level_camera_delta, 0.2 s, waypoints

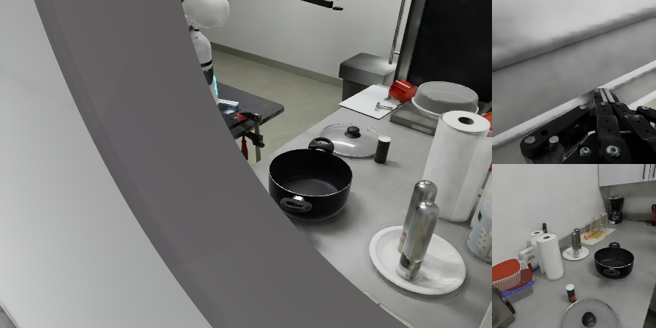R -348 834 1001, -9 85 52, -57 -48 67, 0. Camera 781, 0 56 83, 100 0 0

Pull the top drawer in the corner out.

R540496528509513487500
